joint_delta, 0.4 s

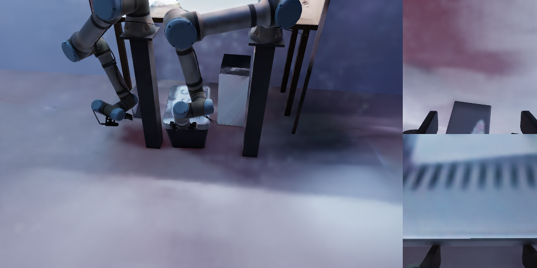R joints 197 8 96 -187 -123 103, -108 85 225, 57 6 -82, 9 -100 -1, 87. L joints 157 39 75 -207 -133 -109, 148 537 74, 61 -23 -76, 15 97 -18, 88. Camera -1375 -175 1230, 77 10 -63, 13 -99 0

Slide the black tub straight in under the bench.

R386535512382481363501
